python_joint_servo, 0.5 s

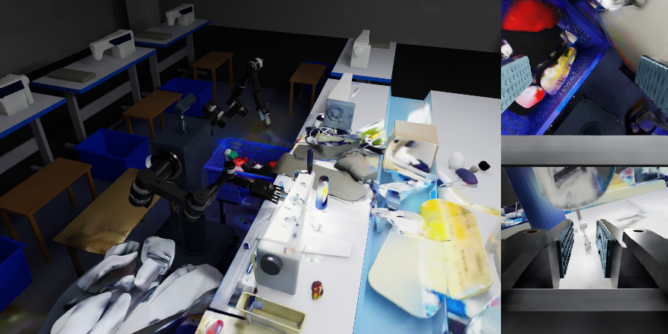R joints -27 96 -79 -20 87 105, 637 -1 57, 99 -2 -12, -5 -97 -23, 21. L joints -56 -2 -109 77 -127 118, 343 496 202, 30 0 -95, 62 -76 20, 84. Torso joints 0. Base. Camera 961 -1484 1285, -28 78 -56, 94 34 0
right.servo_j([-0.468, 1.676, -1.384, -0.346, 1.514, 1.837])
right.gripper.move(0.021)
left.servo_j([-0.979, -0.038, -1.902, 1.339, -2.212, 2.059])
left.gripper.move(0.084)
torso.move(0.000)
base.move(0.000, 0.000, 0.000)

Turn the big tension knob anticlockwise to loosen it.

right.servo_j([-0.492, 1.617, -1.533, -0.439, 1.595, 2.141])
right.gripper.move(0.045)
